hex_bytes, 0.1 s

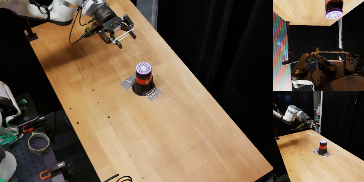R -43 886 837, 63 25 -73, 76 -4 64, 63. Camera 1157, -1 83 56, 100 1 0

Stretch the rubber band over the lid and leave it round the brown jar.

8D88338737D38627EB163
